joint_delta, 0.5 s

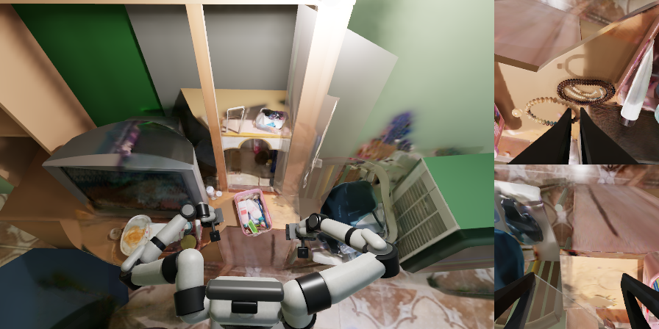R joints -80 62 -104 -107 -58 -28 -33, 324 -216 119, 15 1 -99, -1 100 1, 79. L joints -9 58 -22 -128 -50 -38 -84, 380 179 93, 12 4 -99, -28 96 0, 8. Camera -108 -20 1325, 56 4 -83, 4 -100 -1

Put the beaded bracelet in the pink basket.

R500500500500500500500501 L476499479496508510499492
